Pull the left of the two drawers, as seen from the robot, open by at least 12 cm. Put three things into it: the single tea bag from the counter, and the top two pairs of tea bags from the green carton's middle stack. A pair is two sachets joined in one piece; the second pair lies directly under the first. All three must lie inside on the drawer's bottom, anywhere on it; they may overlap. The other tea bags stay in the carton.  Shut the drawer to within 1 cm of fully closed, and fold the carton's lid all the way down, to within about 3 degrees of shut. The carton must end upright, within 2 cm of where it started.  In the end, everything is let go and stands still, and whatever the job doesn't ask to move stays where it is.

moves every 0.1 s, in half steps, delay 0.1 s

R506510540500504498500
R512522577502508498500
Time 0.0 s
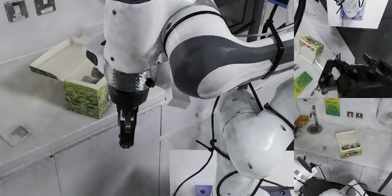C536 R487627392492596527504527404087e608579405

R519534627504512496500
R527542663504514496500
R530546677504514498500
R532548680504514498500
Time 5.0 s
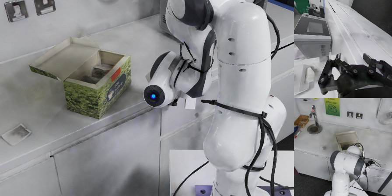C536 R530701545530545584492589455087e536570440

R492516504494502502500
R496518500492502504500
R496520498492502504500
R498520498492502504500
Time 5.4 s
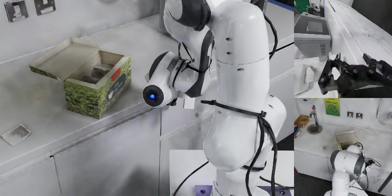C536 R530703545530545584492589455087e535571441

R500518498492502504500
R500514496492502502500
R500512496492502502500
R500512496492502502500
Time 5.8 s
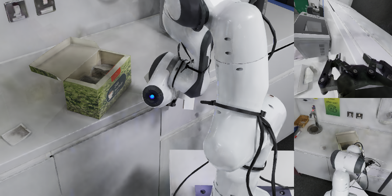C536 R529703546530545584492589455087e535572442

R500512496492502502500
R500512496492502502500
R502510496494502502500
R504510494494502502500
R504510494
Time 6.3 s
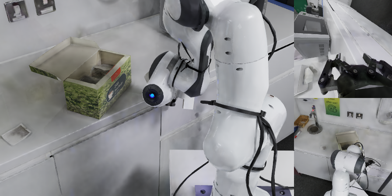C536 R529703546530547583491588454087e535572442

R504510494
R504510494
R504510494
R504510494
R506520492
R507530490494502500500
R509538487492502500500
R513546483492502500500
R519548475490502501500
R526550466490504503500
R532552458490504503500
R539552450488504503500
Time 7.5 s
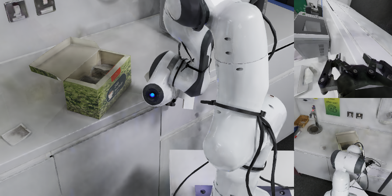C536 R529703546530547583489588454087e535571442

R545554443488504501500
R550554435486504501500
R556556427486506499500
R560556423484506499500
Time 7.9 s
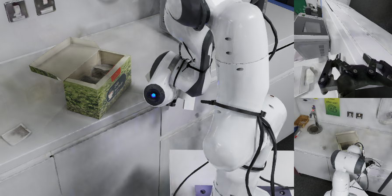C536 R530704545529547583488588454087e536571441

R563558416484506499500
R565558414484506499500
R569558412482508499500
R571560410480508499500
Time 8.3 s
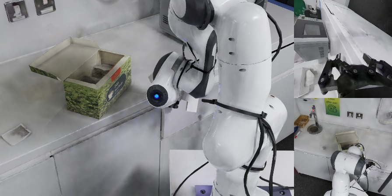C536 R533704541530549582486587453087e538570440

R573560408480508499500
R573560406480508499500
R575560404478508499500
R575560404478508499500
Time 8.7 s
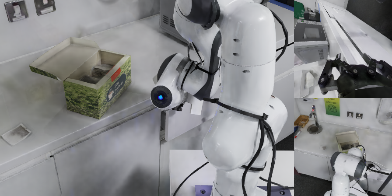C536 R537704536531551581484586452087e541568437

R575560404478508499500
R575560404478508499500
R571554410476508499500
R567550414476508499500
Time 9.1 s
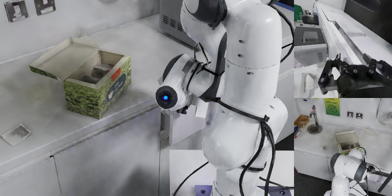C536 R542704531532554578481584450087e545566434

R547520441474508499500
R526490468472510500500
R504486502468516504500
R480480537468518508500
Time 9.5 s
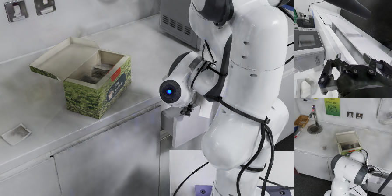C536 R545705527535563570477578442087e548566433

R466480564475518511500
R462488574477516511500
R477502553482510505500
R492510531488506501500
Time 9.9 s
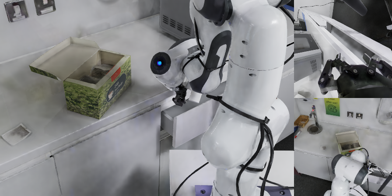C536 R538702536536573559466569436087e548566434

R503512512492502498500
R508508502
R508502500
R508498500
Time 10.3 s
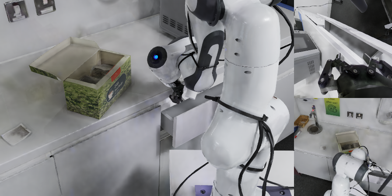C536 R538704538536574557465567435087e545567437

R508496500
R504496500
R502498498
hold
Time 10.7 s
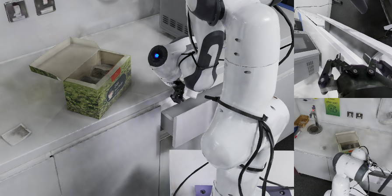C536 R539703538537574556466567434087e546567437

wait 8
R502516496
R504534494
R506552492
R508566492
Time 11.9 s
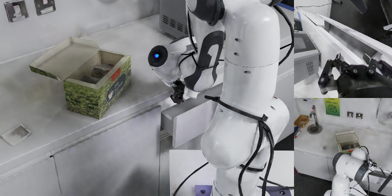C536 R539705537536575555466566433087e545568438

R510564491
R510556493
R510538497
R508524500
